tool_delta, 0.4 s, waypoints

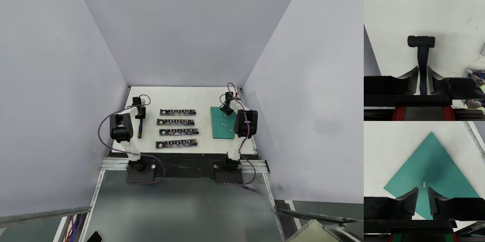R 369 906 610, 33 87 36, 68 5 -73, 26. L -358 926 578, -16 88 45, 99 15 5, 25. Camera 967, -1 86 50, 100 1 0

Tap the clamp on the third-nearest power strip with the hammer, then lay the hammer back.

R500500500500500500501 L477499507502494500515
